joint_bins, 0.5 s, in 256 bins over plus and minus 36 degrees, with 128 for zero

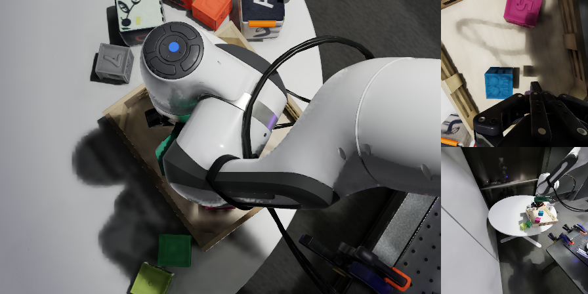R joints 5 24 1 -121 0 145 46, 575 63 107, 0 0 -100, 63 78 0, 0. Camera 410 214 1088, 10 -14 -98, -82 -57 0

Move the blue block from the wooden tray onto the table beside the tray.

120 122 126 117 129 132 118 152
